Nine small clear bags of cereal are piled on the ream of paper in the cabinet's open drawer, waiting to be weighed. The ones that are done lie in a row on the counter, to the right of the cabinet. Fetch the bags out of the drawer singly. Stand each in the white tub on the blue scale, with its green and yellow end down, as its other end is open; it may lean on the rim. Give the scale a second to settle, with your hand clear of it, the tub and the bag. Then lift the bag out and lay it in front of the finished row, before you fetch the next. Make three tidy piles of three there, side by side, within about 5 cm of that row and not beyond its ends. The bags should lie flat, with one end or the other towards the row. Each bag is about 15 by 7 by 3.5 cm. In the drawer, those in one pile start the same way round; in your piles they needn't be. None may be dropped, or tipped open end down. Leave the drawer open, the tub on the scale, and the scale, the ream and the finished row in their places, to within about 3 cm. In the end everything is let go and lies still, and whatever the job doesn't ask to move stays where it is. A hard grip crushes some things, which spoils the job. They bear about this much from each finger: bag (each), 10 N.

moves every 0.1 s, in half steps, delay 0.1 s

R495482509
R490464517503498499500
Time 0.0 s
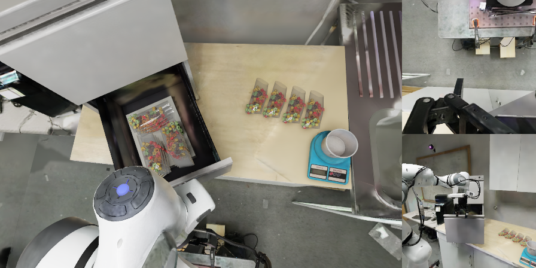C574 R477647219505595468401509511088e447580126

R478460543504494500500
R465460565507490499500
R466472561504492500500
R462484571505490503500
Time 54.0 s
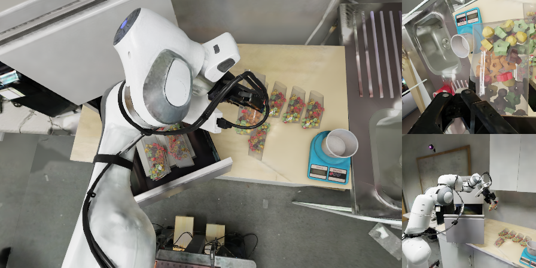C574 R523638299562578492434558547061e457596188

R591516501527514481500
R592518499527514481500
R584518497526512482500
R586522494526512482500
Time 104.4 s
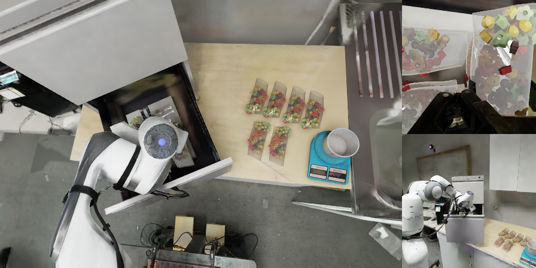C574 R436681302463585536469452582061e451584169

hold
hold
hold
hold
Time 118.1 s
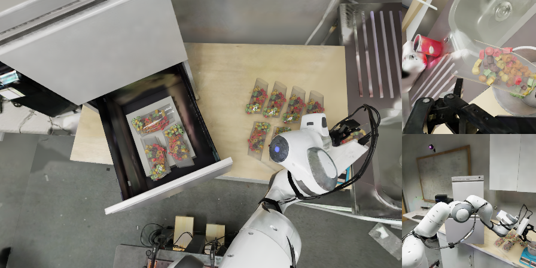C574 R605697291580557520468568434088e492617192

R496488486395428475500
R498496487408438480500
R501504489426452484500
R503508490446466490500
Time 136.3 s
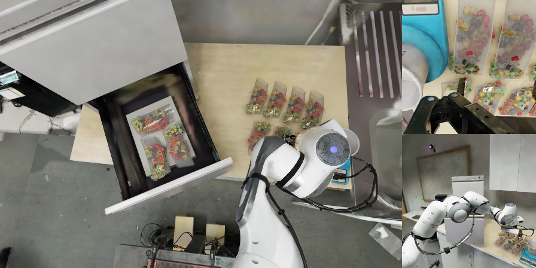C574 R563703293511596524403505523082e490607183

R412384485479496488500
R417396481481496489500
R419406477483496490500
R418410474484496491500
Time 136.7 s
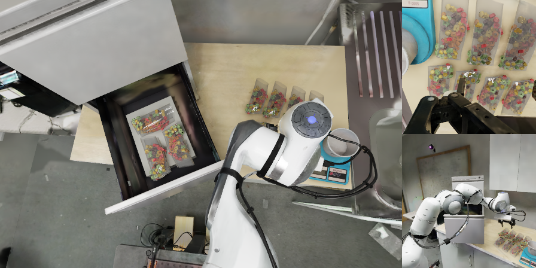C574 R548686295513598516402510518082e480600182

R414414474486494492500
R409416474488492493500
R404420471488492493500
R400424469490492494500
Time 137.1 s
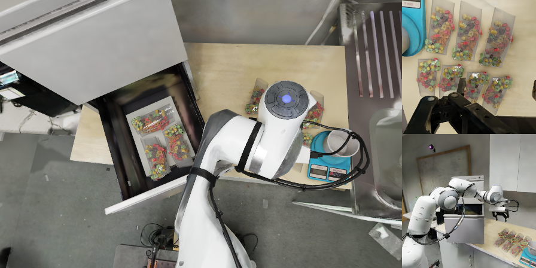C574 R534673295513598512401511511082e473595179

R406436468490492494500
R411446466491492495500
R425458467491494495500
R425468467493494496500
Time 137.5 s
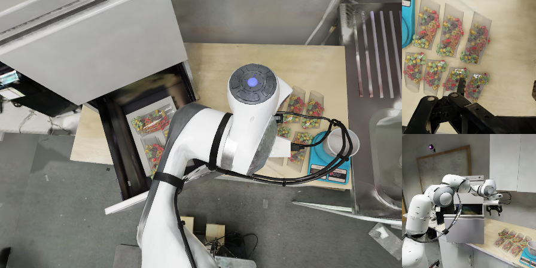C574 R519663294512599510401512504082e467591176

R422472467495492497500
R426476468495494497500
R418480465497492498500
R414484465496492500500
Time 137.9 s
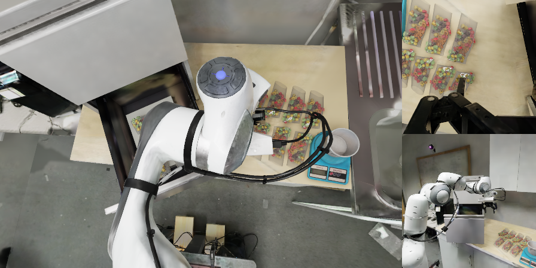C574 R508658293512599508401512497082e463588173

R417488465497492501500
R414494465497490501500
R412498464497490501500
R417502465497490501500
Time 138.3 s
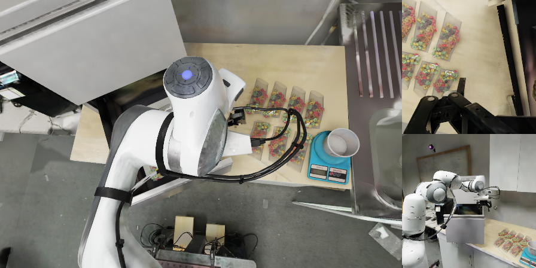C574 R494657292509599508401510491082e459586170

R415508464497488501500
R415514464499486502500
R421516465499488502500
R422524467499486502500
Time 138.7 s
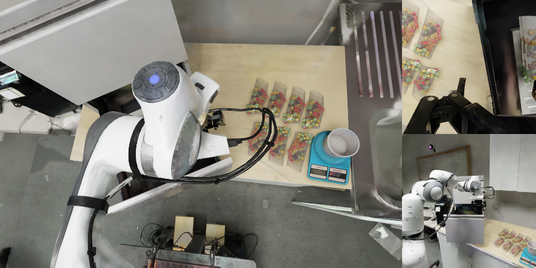C574 R480658290506600507401507484082e455584167

R422532472501484503500
R430534477503486502500
R435548482503486502500
R438558483503484502500
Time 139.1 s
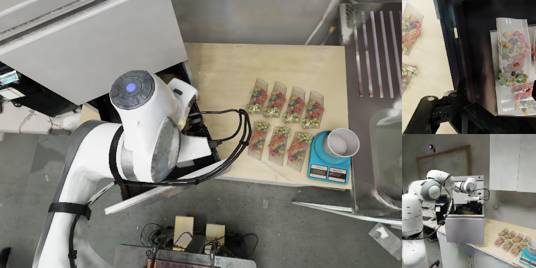C574 R468662288503600506403504477082e452583166

R444558485503486504500
R454570488504486505500
R463574493504488505500
R471576495505488503500
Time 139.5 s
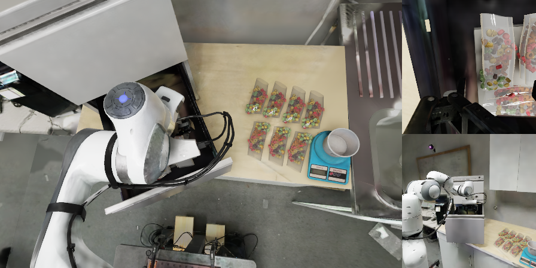C574 R459671288499600506405501470082e451583166

R481558496503492502500
R488552498504494500500
R492546498
R494544499504496500500
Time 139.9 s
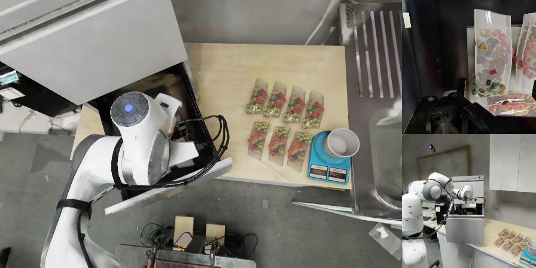C574 R457679288497600507406500466082e452584167

R495540497
R497536498
R497530498
R497528496
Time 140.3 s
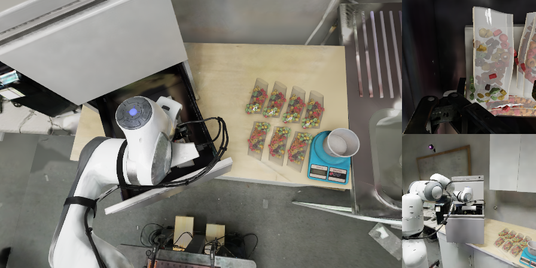C574 R456684288497600507406499465082e452585169

R497526496
R499526497503498499500
R499522497
R502518497
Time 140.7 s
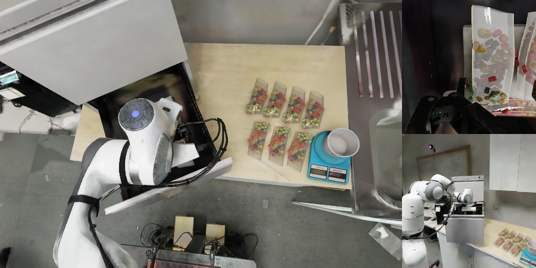C574 R455686288496600506406498465082e453585170

R502512497
R502510497
R502508497
R502508497
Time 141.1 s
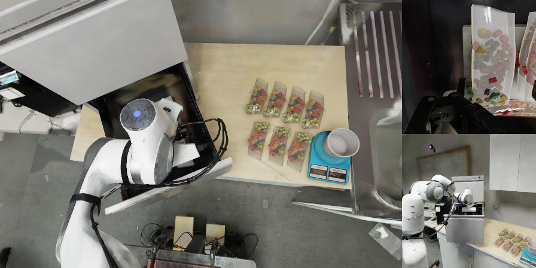C574 R455687289496600507406498465082e453585170

R501506494
R503504495
R504498493
R506496494
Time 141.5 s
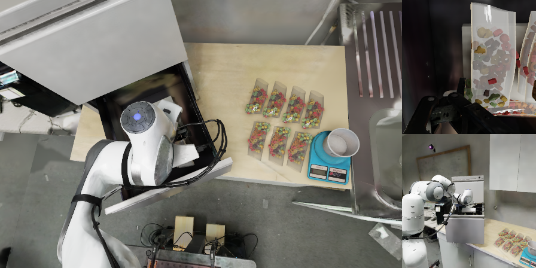C574 R455689289496600507406499465082e453585170

R507494495
R505494496
R504496497
hold
